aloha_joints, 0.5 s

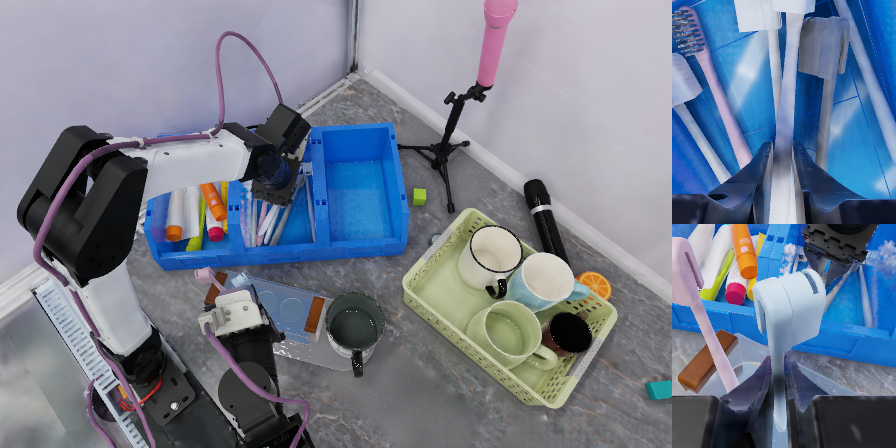R joints 74 120 67 49 14 -4, 196 245 138, 49 87 -7, 87 -49 6, 6. L joints 10 106 66 -29 -11 -15, 369 396 26, 32 25 -91, 48 -87 -7, 11. Camera 145 -3 767, 32 33 -89, 73 -69 0
[0.180, 1.854, 1.160, -0.504, -0.196, -0.269, 0.13, 1.297, 2.090, 1.167, 0.855, 0.252, -0.068, 0.08]

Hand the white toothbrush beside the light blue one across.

[0.180, 1.842, 1.169, -0.526, -0.197, -0.271, 0.00, 1.297, 2.092, 1.160, 0.855, 0.243, -0.063, 0.33]
